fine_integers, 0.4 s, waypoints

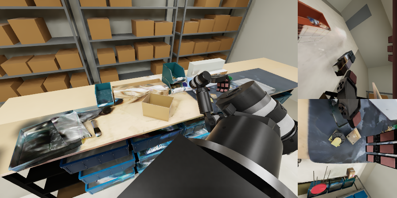R 322 -1041 80, 42 -64 -64, -88 -46 -11, 71, tips -27 91 162, -14 164 189, -19 187 165, -17 206 136. L 405 480 60, 94 -1 -34, -13 -94 -32, 122, tips -34 -91 164, 70 -223 214, 65 -250 189, 62 -267 155. Base. Head -44 38. Camera 89 -40 655, 56 -55 -61, -70 -72 1
32180,-104148,7994,21603,-13913,10954,7094,-2681,9069,16171,-1425,16393,18866,-1889,18743,16469,-1680,20635,13620,40505,47988,6031,-23897,4294,-16756,12200,-3407,-9098,16401,7032,-22312,21414,6508,-25003,18858,6181,-26710,15509,0,0,0,-7662,6624

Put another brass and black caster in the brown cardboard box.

30529,-104544,5540,23059,-12887,5861,7023,-2625,9068,16208,-1480,16348,18827,-1868,18759,16480,-1660,20651,13631,40489,47999,6031,-23893,4282,-16749,12200,-3430,-9088,16410,7017,-22309,21413,6479,-24996,18856,6167,-26706,15508,0,0,4,-7665,6627
